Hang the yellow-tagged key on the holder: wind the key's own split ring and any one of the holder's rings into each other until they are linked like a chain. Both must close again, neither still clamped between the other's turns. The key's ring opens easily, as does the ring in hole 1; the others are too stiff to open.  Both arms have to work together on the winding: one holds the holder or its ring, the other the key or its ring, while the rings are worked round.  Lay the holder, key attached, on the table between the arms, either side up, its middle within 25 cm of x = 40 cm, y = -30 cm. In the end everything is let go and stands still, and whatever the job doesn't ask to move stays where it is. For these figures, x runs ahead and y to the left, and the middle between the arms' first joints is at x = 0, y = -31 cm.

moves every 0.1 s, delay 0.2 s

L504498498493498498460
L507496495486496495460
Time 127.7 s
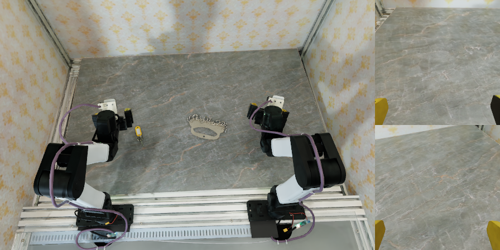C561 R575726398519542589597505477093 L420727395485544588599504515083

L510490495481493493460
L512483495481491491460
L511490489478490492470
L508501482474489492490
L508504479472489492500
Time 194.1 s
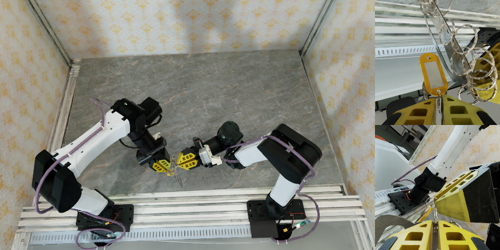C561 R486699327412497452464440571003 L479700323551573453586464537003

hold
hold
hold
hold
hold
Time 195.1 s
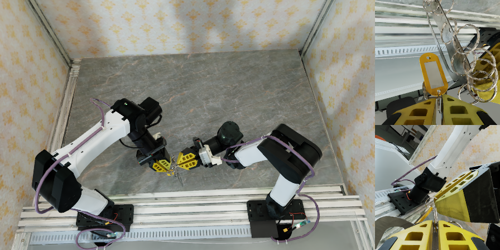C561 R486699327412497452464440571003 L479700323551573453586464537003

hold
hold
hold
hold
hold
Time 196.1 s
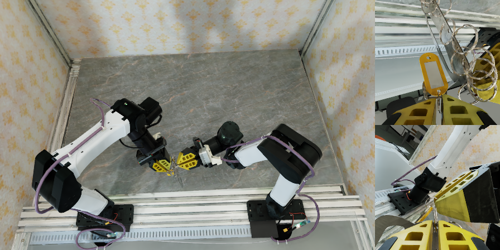C561 R486699327412497452464440571003 L479700323551573453586464537003

hold
hold
hold
hold
hold
hold
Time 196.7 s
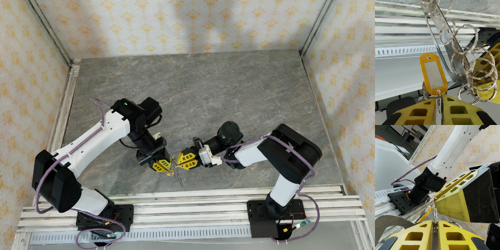C561 R486699327412497452464440571003 L479700323550573453586464537003

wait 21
L502499501
L503499502
L505498502
L506498503
L507499503
L507500504
L506501503
L506502503
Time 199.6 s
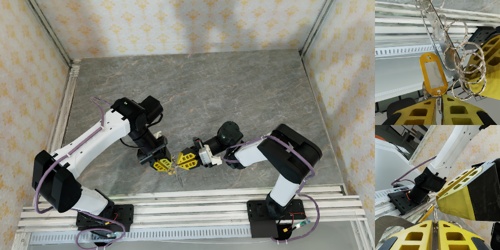C561 R486699327412497452464440571003 L480698324551573454586463536003

L505502503
L505502503
L505502503
L504503503
L504503503
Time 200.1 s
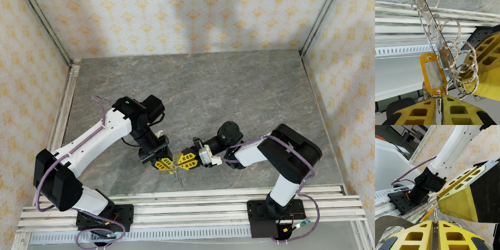C561 R486699327412497452464440571003 L481698324551573454586463536003

L503503503
L503503503
L503502502
L502501501
hold
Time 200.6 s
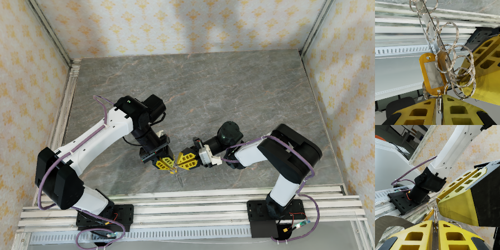C561 R486699327412497452464440571003 L481698324550573453586465537003

hold
hold
L502500501
L502500502
L502500502
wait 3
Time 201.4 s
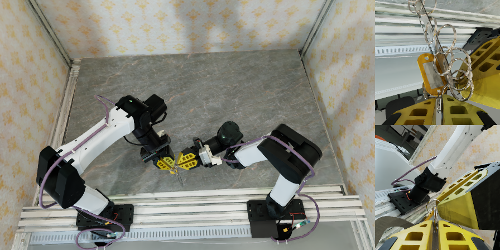C561 R486699327412497452464440571003 L482698325550573453586465537003

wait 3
L502500501
L502500501
L503499501
L503499501
L502498502
